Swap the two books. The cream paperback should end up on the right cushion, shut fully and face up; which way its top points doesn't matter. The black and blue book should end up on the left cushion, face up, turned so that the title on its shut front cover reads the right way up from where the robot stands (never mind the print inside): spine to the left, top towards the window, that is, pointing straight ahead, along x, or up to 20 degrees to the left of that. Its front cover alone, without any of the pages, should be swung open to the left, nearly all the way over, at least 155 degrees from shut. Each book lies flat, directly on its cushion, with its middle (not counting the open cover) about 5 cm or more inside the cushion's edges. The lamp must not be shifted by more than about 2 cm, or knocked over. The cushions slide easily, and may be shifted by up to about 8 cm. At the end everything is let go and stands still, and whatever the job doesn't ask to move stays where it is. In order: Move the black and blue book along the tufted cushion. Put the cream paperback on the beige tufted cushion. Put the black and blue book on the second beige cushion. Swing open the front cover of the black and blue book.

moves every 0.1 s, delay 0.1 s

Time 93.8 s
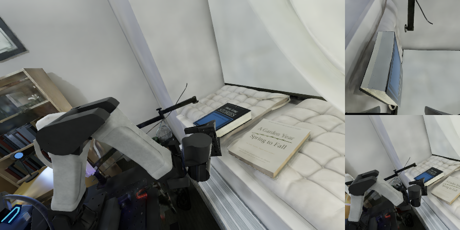C526 R513579353525512596502401512074

R491505511
R492505509500501503500
R495501504500502503500
R496497501500502503500
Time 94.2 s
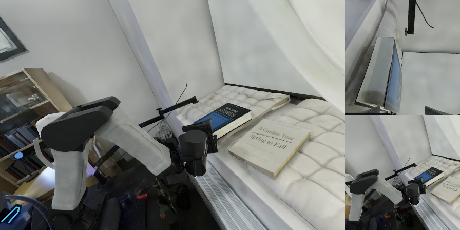C526 R511580357525513596502401513074

R496493501
R496491501
R495490501501500503500
R495489501501500503500
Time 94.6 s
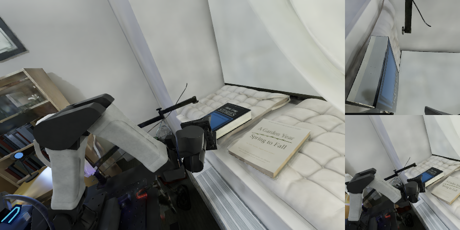C526 R512576357526513596501401513074

R493486508500500504500
R492484514500501504500
R490482519
R490483520501502503500
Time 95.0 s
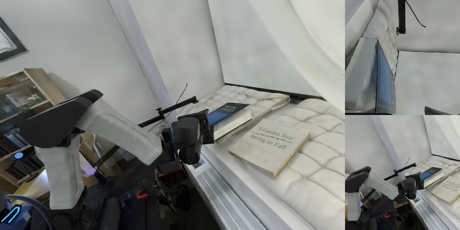C526 R511569360526513596501401513074

R493494511500503504500
R496503504500503505500
R497509499500502505500
R497511498500501505500
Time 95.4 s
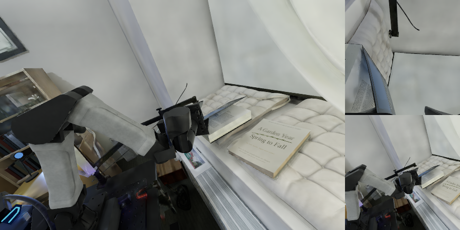C526 R509563365527512596500401512074

R496511498500501505500
R496510499500501505500
R497508499500500504500
R498504500
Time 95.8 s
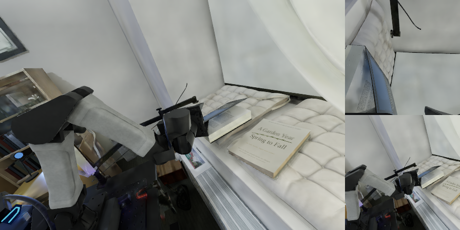C526 R509565364528513595503401512074

R499503500
R499503500
R500502500
R500502500
hold
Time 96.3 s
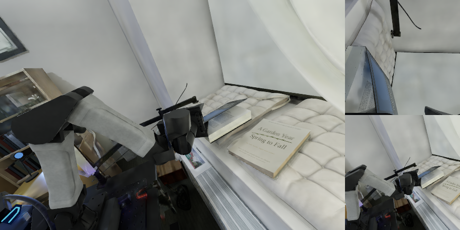C526 R509566364528513595504401512074

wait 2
R499494503500501500500
R498486507
R496471517500502499500
R495455526501503497500
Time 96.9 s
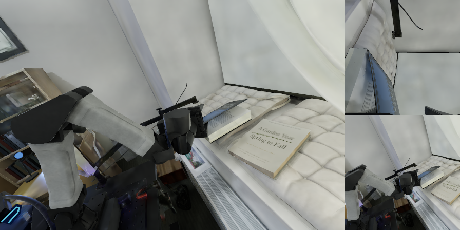C526 R508566365528515595508401513074

R493447536501504495500
R493446541502506495500
R495455542502507495500
R496461540502507496500
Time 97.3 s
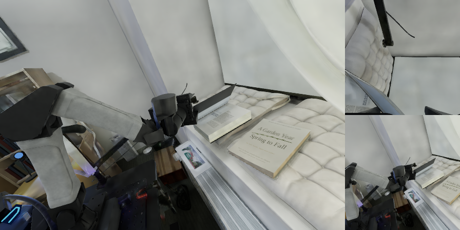C526 R502556377528516595508401514074

R499469532502508496500
R499475531502508496500
R498478533502508496500
R498479532502507496500
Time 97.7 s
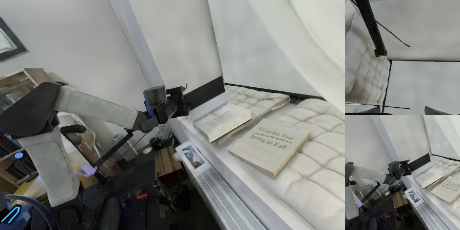C526 R498552390532517593508401515074

R498487533502507496500
R499497532502507497500
R501503528502507498500
R503512524501506500500
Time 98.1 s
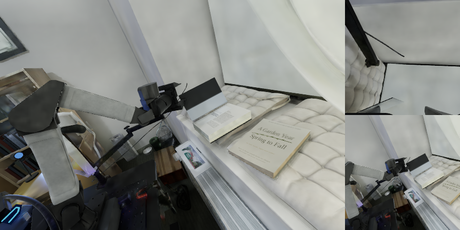C526 R493549401535514593505401513074

R505513520500506500500
R506510517501506499500
R506504513502504498500
R506504512502504498500
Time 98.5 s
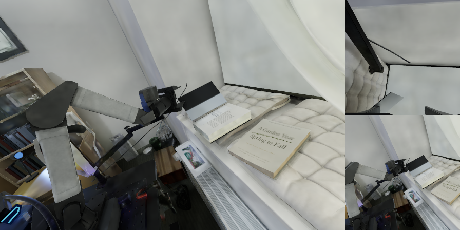C526 R491554407538515591507401514074

R507504511501503499500
R506505511501503499500
R505505511
R505505511
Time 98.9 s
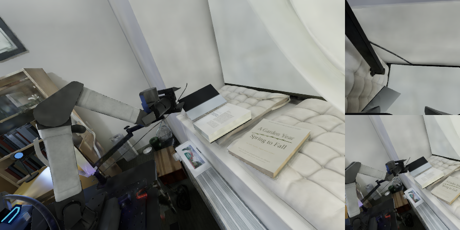C526 R491556409540515590507401514074

R504505511
R504504511
R505501509
R506499507
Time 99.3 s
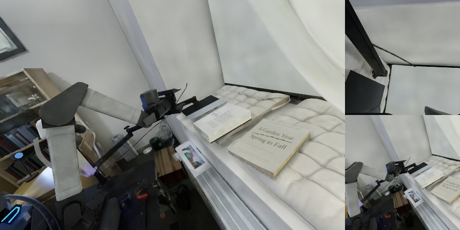C526 R490559411540516590507401514074

R506498506
R506498506
R506498506
R504499505
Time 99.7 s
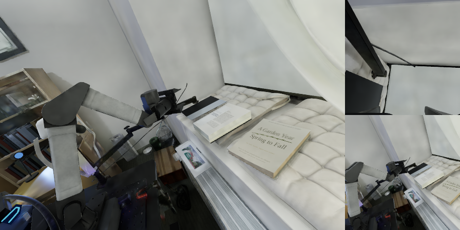C526 R491558412541515590506401513074

R502500503
hold
hold
hold
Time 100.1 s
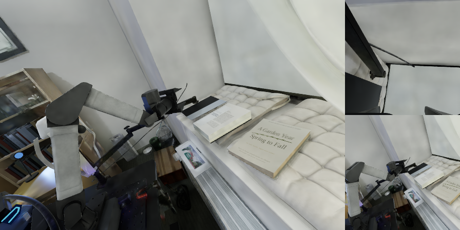C526 R492558412541514590506401513074

hold
R498499494499501500500
R495499488
R490498475497502501500
R484497463496502502500
R482489455496503502500
R483482451496503501500
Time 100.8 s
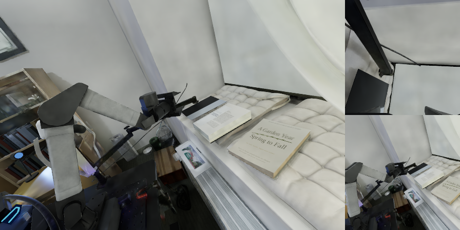C526 R488561407542519589509402516074

R486483454497503500500
R486487457497502499500
R485493462496501500500
R485497466495501501500
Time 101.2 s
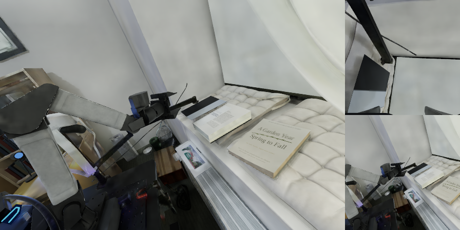C526 R485557395545522586512402518074

R486495472496500500500
R489495478
R490496480
R490499481
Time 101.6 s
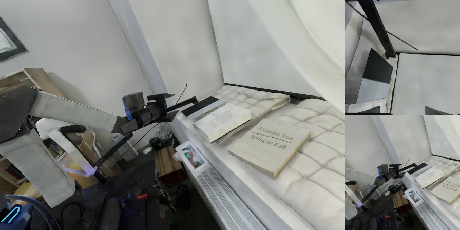C526 R483555388547524585513403521074

R489500482497498500500
R489499483
R489498484
R489498484498499499500
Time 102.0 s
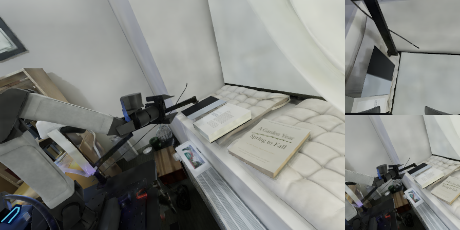C526 R482555385547526584514403522074

R489500485
R491501487
R493501489
R493501490
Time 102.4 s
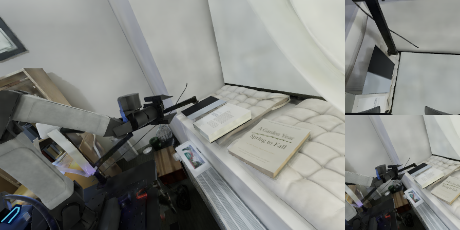C526 R481554383547526584513403522074

R493502491
R493501491
R493501491
R494500493
R496500497
